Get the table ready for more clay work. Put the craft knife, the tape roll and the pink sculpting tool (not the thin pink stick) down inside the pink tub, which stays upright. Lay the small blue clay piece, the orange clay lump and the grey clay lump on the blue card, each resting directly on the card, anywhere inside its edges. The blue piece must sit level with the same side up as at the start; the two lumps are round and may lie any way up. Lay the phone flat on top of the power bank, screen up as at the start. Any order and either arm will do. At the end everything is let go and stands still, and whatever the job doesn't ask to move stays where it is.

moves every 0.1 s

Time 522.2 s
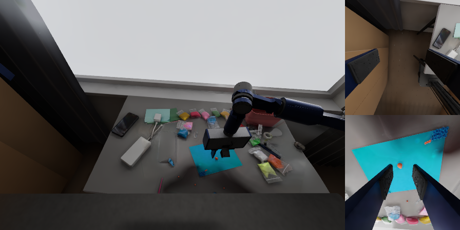C548 R550649325501600500400501495035e618568311 L351569357500598518600500499086e358549303 E500549

hold
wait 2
R494500501500498500500e496500502
R479501503500491501500e481501506
R459503504499482501500e463501511
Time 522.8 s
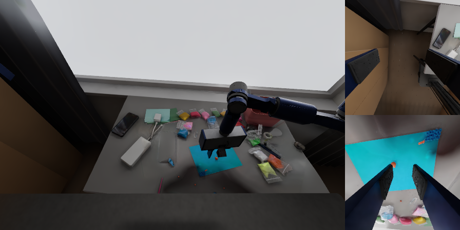C548 R543649325500600499401500485035e612568313 L351569357500598518600500499086e358549303 E500549

R443504503499476501500e446501513
R432503500500472501500e435499510
R430502495500471500500e431497505
R431500489500471500500e431495499
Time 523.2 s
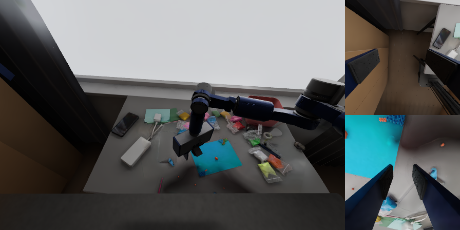C548 R515651324500600498416499446035e587567316 L351569357500598518600500499086e358549303 E500549

R439498487501474500500e440494494
R454498488501480500500e454495492
R471499491500488500500e471496494
R489499496500496500500e489498497
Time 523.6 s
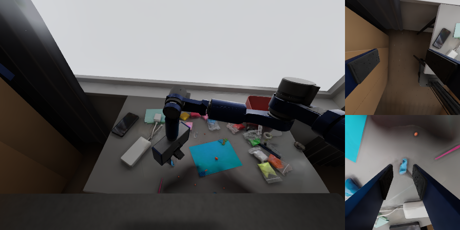C548 R499650320500600499432499427035e570566314 L351569357500598518600500499086e358549303 E500549

R498499499
hold
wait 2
R499505501500506500500
R498509501500512500500
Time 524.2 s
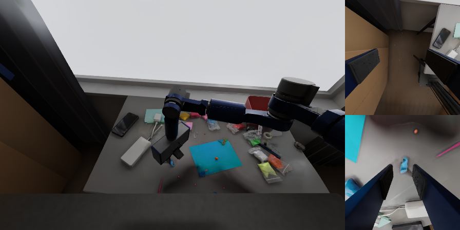C548 R499651321500600500428500431035e569566314 L351569357500598518600500499086e358549303 E500549

R499511501500512500500
R499512500500510500500
R500513500500505500500
R500512500
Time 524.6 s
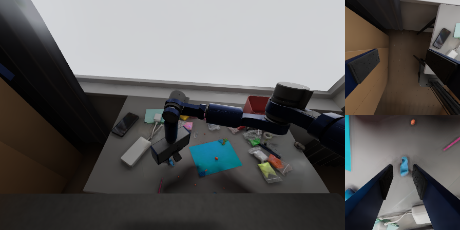C548 R498656322500600500420500440035e568569313 L351569357500598518600500499086e358549303 E500549

R500507500
R500505500
R500506500
R500504500500500500473
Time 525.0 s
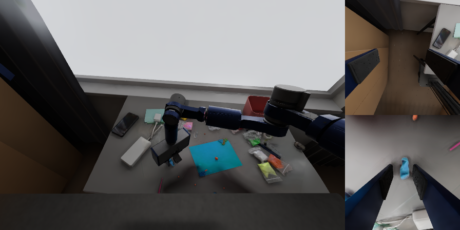C548 R498659322500600500420500440026e568570313 L351569357500598518600500499086e358549303 E500549

R500500500500500500473
R500499500500500500492
R500500500500500500495
R500500500500500500495
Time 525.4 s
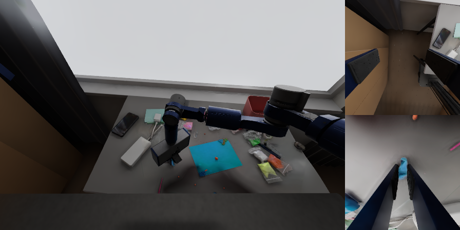C548 R498659321500600500420500440014e568570313 L351569357500598518600500499086e358549303 E500549

R500500500500500500495
R500494500500500500504
R500488500
R500488500
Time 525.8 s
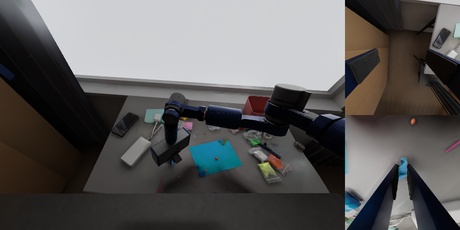C548 R498657321500600500420500440014e568569313 L351569357500598518600500499086e358549303 E500549

R500489500
R500487500
R500486500
R500487501
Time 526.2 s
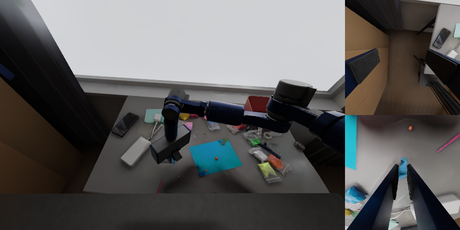C548 R498651321500600500420500440014e569567313 L351569357500598518600500499086e358549303 E500549

R500492501
R500498500
hold
hold
R508500503500502500500e508500502
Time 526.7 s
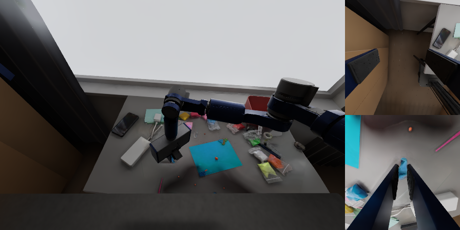C548 R499650321500600500420500440014e571566314 L351569357500598518600500499086e358549303 E500549

R529501510501509500500e529500507
R554502515501517500500e553500510
R571502515500521500500e569498507
R575501509499521500500e573496501
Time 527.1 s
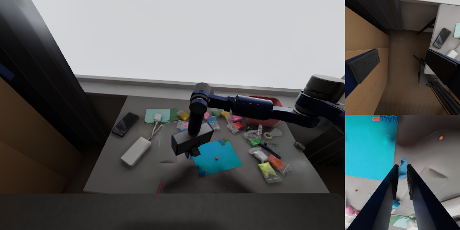C548 R522650326500600500407500462014e591566316 L351569357500598518600500499086e358549303 E500549

R563499502500518500500e561496496
R540498498500512500500e539497495
R517499499500504500500e515498498
R503500500
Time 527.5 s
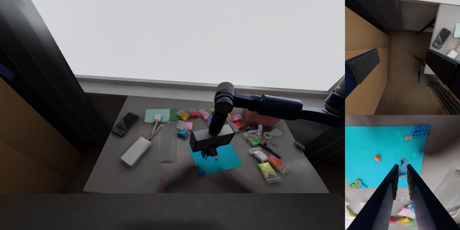C548 R536650326500600500403500476014e606565315 L351569357500598518600500499086e358549303 E500549

hold
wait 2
R500506500
R500512501499500499500
R500510500
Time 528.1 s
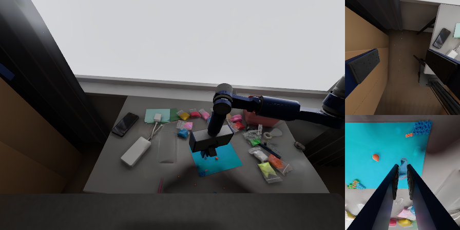C548 R536652327501600500403501476014e606565315 L351569357500598518600500499086e358549303 E500549

R499509499
R499511500
R500510500
R500507500
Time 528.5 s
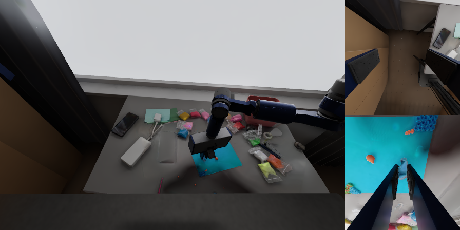C548 R536656327501600499403501476014e605568315 L351569357500598518600500499086e358549303 E500549

R500506500
R500504500500500500516
R500501500500500500516
R500500500500500500506
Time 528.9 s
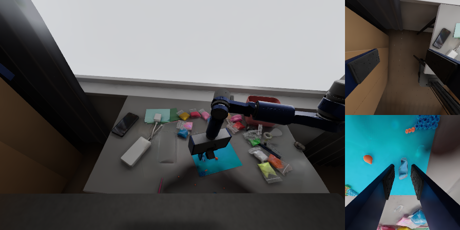C548 R536658327501600499403501476029e605568315 L351569357500598518600500499086e358549303 E500549

hold
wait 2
R500494500
R500488500
R500487500
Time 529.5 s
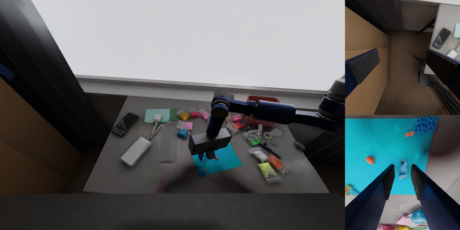C548 R536656326501600499403501475029e605567315 L351569357500598518600500499086e358549303 E500549

R498488499
R497487498
R497487498
R497491498
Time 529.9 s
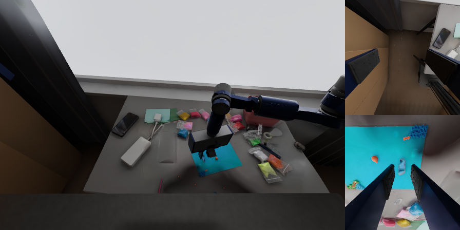C548 R535651325501600499403501476029e605565315 L351569357500598518600500499086e358549303 E500549

R499496499
hold
hold
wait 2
R496500499500501500500e497500500
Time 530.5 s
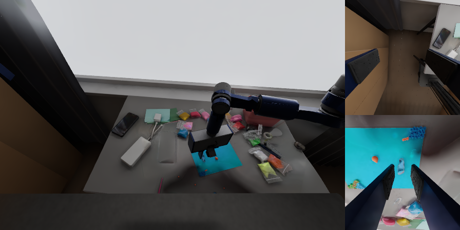C548 R535650325501600499403501476029e603565316 L351569357500598518600500499086e358549303 E500549

R486501494500503500500e488501502
R473501488500506500500e476501503
R462501482499509500500e465501503
R454501476499510500500e457501501
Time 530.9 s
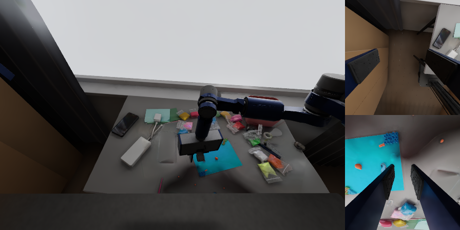C548 R522650320501600499401501488029e592565316 L351569357500598518600500499086e358549303 E500549

R449499469500511500500e450500499
R448498465500512500500e448499495
R448497462500511500500e447498491
R451496461501511500500e449496488
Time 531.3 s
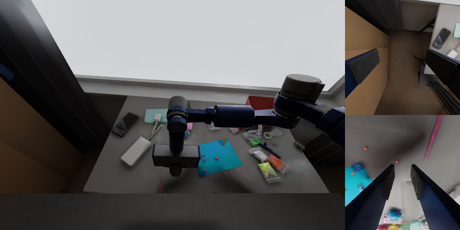C548 R500649305501600499400501507029e571564314 L351569357500598518600500499086e358549303 E500549

R457496463501510500500e454496486
R465496467501509500500e463496486
R474496474501507500500e472496489
R485497484500503501500e484497493
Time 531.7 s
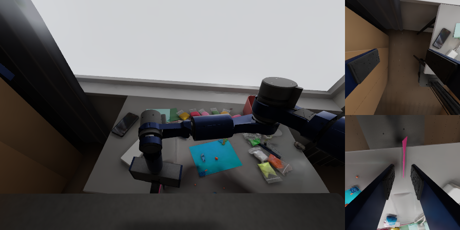C548 R487648293500600500402500518029e556563309 L351569357500598518600500499086e358549303 E500549

R495499494e496499498
hold
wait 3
R500506501
R500512502
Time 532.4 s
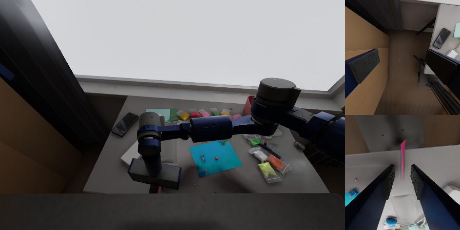C548 R486649292500600500402500519029e555563309 L351569357500598518600500499086e358549303 E500549

R500514501501500499500
R500510500
R500509500
R500512500
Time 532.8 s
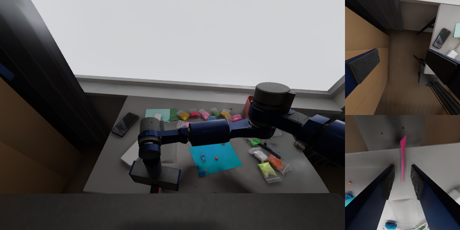C548 R486654292501600501402500519029e555566308 L351569357500598518600500499086e358549303 E500549

R500514500
R500512500
R500510500
R500505500500500500471
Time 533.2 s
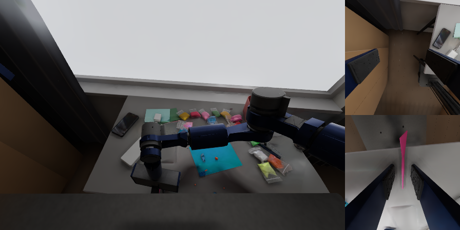C548 R486659293501600501402501520018e554568307 L351569357500598518600500499086e358549303 E500549

R500501500500500500471
R500500500500500500493
hold
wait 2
R500493500
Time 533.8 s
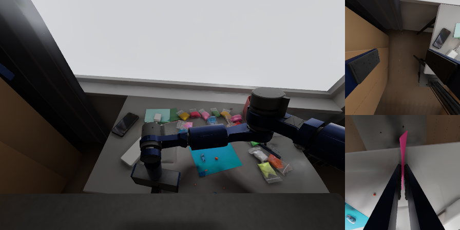C548 R486659292501600500402501519004e554568307 L351569357500598518600500499086e358549303 E500549

R500487500
R500489499
R500489500
R500487500
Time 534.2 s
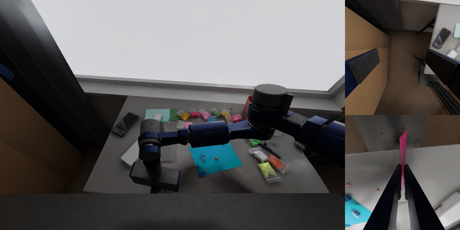C548 R486654292501600500402501519004e555566308 L351569357500598518600500499086e358549303 E500549

R500486500
R500486500
R500485500
R500486500
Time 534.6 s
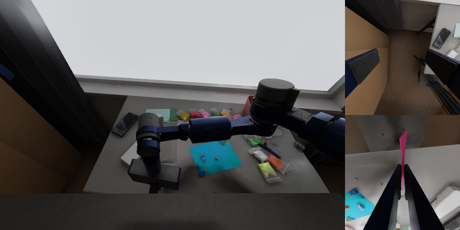C548 R486648292501600500402501519004e555563308 L351569357500598518600500499086e358549303 E500549

R500493500
hold
hold
hold
R504501508500502499497e504499502
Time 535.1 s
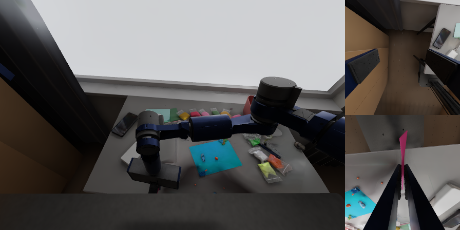C548 R487647292501600500402501520004e556562309 L351569357500598518600500499086e358549303 E500549

R515502532500508498497e514497507
R532503562501516496497e528494513
R552501588502523495497e540490516
R573495604503529495497e551485517
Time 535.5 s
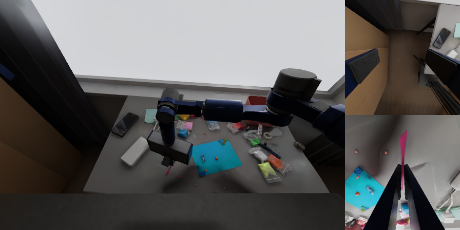C548 R504648322507600501411506546004e569559314 L351569357500598518600500499086e358549303 E500549

R596487614503535496497e560481515
R615479612503538497497e566478510
R631470603503539499497e569475503
R639463584504539502497e569475496
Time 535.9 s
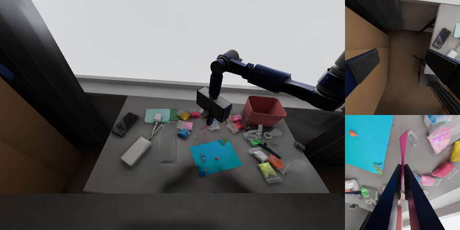C548 R554638367510599500449505586004e596550317 L351569357500598518600500499086e358549303 E500549

R645458565505539504497e570475489
R638458543505535505497e562477484
R627462524506532506497e555481480
R605468510505526506497e546484480
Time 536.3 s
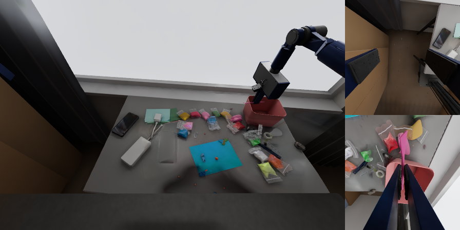C548 R610621384503600505498495600004e620541311 L351569357500598518600500499086e358549303 E500549

R578476502504519505497e531490484
R546486499503512503497e519494490
R517495499501504501497e507497496
R502499500
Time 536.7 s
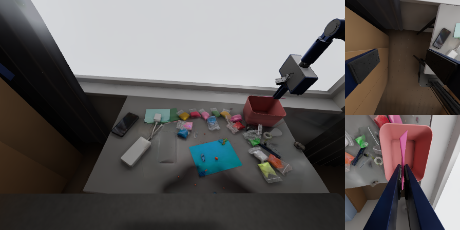C548 R627615384500600508512492599004e628538307 L351569357500598518600500499086e358549303 E500549

hold
hold
hold
R500523503e500512502
R501576504e499538506
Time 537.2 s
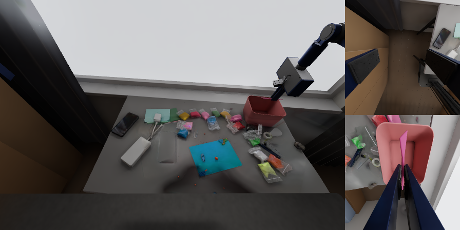C548 R627623386500600509512491599004e628542307 L351569357500598518600500499086e358549303 E500549

R502616497e499557505
R502597490e499548501
R501540493e500520499
R500508499
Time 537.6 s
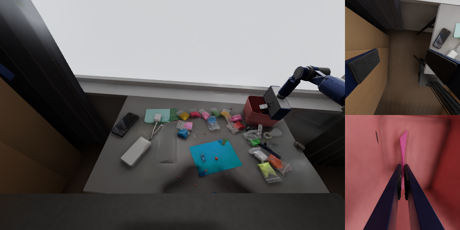C548 R628654383501600507512493599004e627557308 L351569357500598518600500499086e358549303 E500549

hold
hold
hold
R500500500500500500528
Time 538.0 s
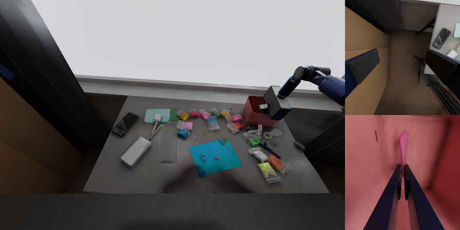C548 R628654383501600507512493599012e627557308 L351569357500598518600500499086e358549303 E500549

R500500500500500500528
R499500500500500500512
hold
hold
